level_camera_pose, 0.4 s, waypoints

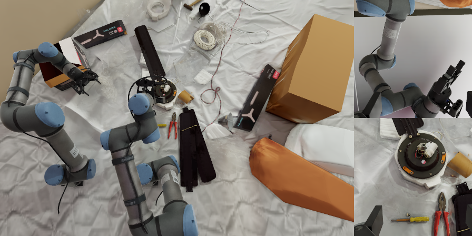R -137 909 390, 2 89 46, 100 -2 -2, 88. L -470 957 471, 79 0 -62, 62 0 79, 88. Camera 1318, 0 95 30, 100 0 0
R466727348502589546600498498088 L382739368579500438562500579088

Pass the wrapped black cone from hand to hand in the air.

R494746365520591537583504445088
